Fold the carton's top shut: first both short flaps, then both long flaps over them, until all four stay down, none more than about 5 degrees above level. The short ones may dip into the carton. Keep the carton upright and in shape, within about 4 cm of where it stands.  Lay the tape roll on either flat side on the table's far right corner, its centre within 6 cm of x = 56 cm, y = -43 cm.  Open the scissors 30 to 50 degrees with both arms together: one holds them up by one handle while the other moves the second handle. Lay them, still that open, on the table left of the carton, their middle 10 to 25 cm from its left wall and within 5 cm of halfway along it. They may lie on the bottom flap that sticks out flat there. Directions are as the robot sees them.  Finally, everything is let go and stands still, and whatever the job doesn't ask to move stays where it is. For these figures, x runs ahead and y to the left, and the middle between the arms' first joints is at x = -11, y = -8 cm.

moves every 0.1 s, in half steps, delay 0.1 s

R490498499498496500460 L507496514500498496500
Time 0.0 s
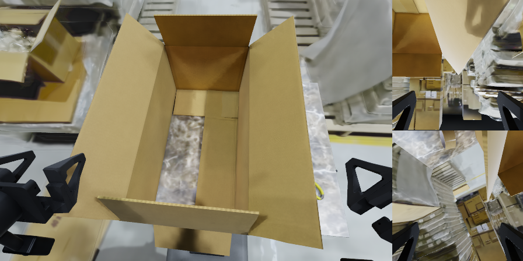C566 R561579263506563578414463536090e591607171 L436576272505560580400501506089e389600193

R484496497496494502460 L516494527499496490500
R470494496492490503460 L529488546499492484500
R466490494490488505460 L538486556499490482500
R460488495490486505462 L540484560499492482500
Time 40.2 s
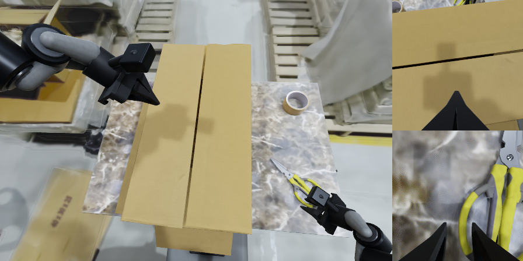C566 R578682259456583533561501579028e569635157 L472590304562577484476500403000e401552230

hold
hold
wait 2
R500500500500502500473 L502500500498500498527
R500500500500502500473 L504502498498500498527
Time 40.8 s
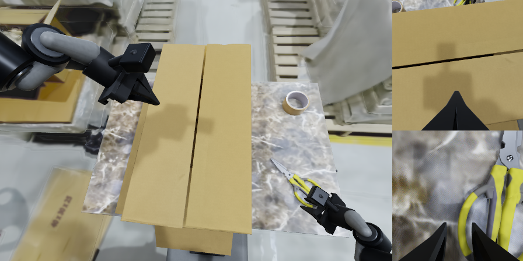C566 R578682259456583533561501579021e569635157 L473590304562577484476500403003e401552230

R500500500500500500487 L506502498500502500520
R500498500500500500492 L508502497
R500492500500502500492 L510504497500504500500
R500484500500500500492 L514504497
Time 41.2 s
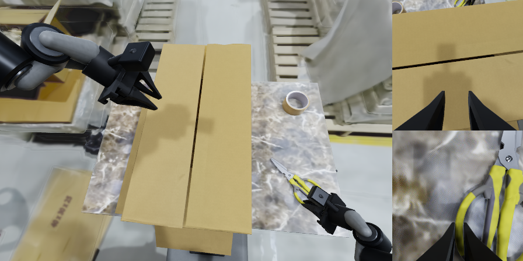C566 R578682259456583533561501579010e569635157 L473589304562576484476500403025e401552230

R496466502 L518506495498506500500
R496448504504498498492 L520504495500506500500
R489430511506498498492 L520504497500506500500
R487424511506498498492 L520506497500508500500
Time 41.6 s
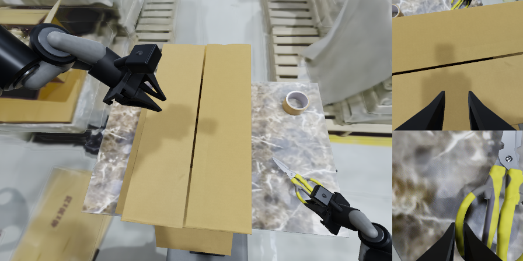C566 R578676259457584533561500579010e569634157 L475590303562576482473499404025e402551231

R489436511506496498492 L518506497500506500500
R489438511506496498492 L516504497500506500500
R485432509 L518504497500506500500
R483428513504494494492 L520504495500506500500
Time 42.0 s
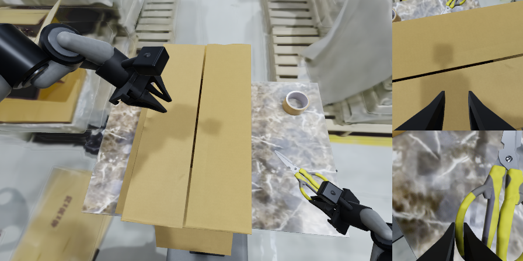C566 R576662261457582537560496580010e572632157 L478591302561576479469499405025e404550233

R477436509500490494492 L522506495498506500500
R478436507500492498492 L522506497500508500500
R481432511502494498492 L522506497500508500500
R486458507 L516504497
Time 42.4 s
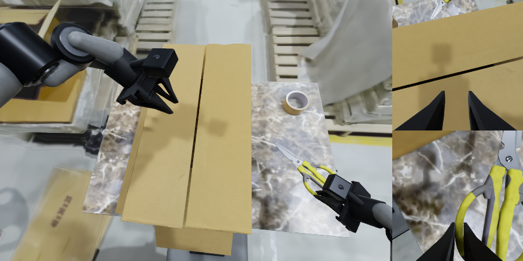C566 R573648263457583536557494582010e582621158 L481591302560576477465499406025e406549234

R484456507500494498492 L516504497500506500500
R480440507498494500492 L520504495500508500500
R479422515500492498492 L524506494500508500500e517486509
R483452511502494498492 L516504495e512488505
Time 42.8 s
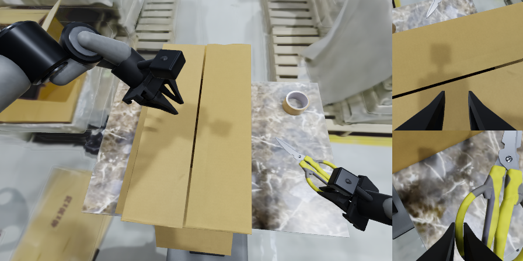C566 R570636265456583534555495583010e586617163 L485592301559576474461499408025e408549236

R478454507502494498492 L514506497498504500500
R472444508500494498492 L518504497500506500500
R469432512500490498492 L522506495500508500500
R461432513500490498492 L524506494500508500500
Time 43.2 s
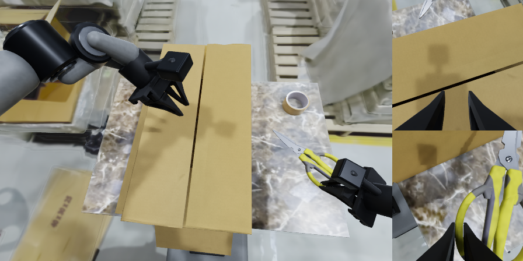C566 R567627267455583533553495585010e590613168 L487592301558576473458499409025e410547237

R455436511500492498492 L524506494500508500500
R455438511500492498492e529444540 L524506494498508500500
R447448511500490498492e527440542 L522506495498506500500
R445458516500492498492 L524506494500508500500
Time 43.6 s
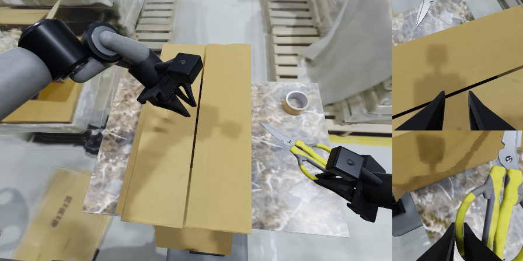C566 R558615268453583530548495588010e595605176 L491593300557576470455499411025e412547239

R443466512498492498492 L522506495500508500500
R441468514500492498492 L522506495498508500500
R433476512500492498492 L520506493498508500500
R429486511500492496492 L520506493500508500500
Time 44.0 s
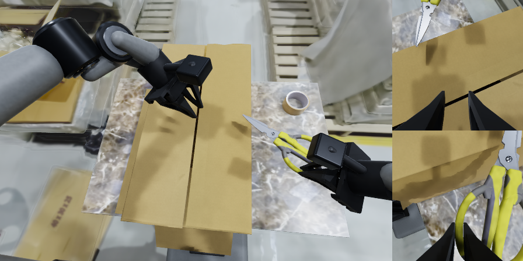C566 R544608271450583526543497590010e599593187 L495594300556576467450499413025e415546241

R429490513500492496492 L520506493500506500500
R429498511498492496492 L518506495498506500500
R431498510498492496492 L518504495498506498500
R431494514500492498492e485452551 L516504495500506498500
